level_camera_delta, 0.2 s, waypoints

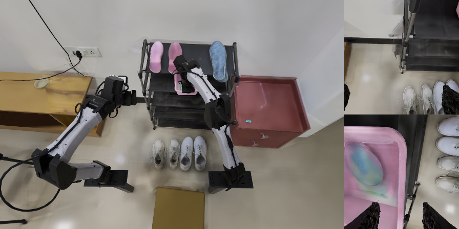R 75 860 623, 12 96 26, 1 26 -96, 43. L -241 730 498, 6 71 70, 100 -2 -8, 90. Camera 1118, -2 88 47, 100 2 0

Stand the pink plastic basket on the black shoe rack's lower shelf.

R499502499500500501501 L500500500500500500499
